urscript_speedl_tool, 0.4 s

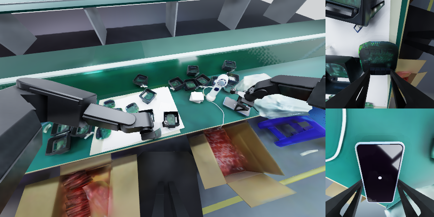R 504 526 322, -2 100 2, 56 -1 83, 78. L -76 512 135, 0 100 2, 23 2 -97, 46. Base. Camera 551, 0 87 49, 100 0 0

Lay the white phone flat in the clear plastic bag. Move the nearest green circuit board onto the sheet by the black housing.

speedl(in_tool([-0.012, -0.008, 0.018, 0.01, -0.04, -0.01]), a=5) # right
rq_move(84) # right
speedl(in_tool([0.004, 0.016, 0.013, -0.03, -0.01, 0.01]), a=5) # left
rq_move(164) # left
set_base([0.000, 0.000, 0.000])
